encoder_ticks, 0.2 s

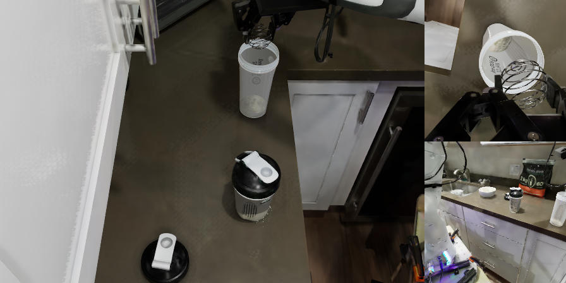R joints -26 21 -6 -79 6 105 23, 608 -339 227, 11 0 -99, 81 58 9, 51. Camera 448 437 906, 19 -56 -80, -95 -32 0
1752,2284,1982,1148,2115,3248,2314,51

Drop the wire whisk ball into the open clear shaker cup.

1751,2278,1985,1139,2114,3252,2316,11
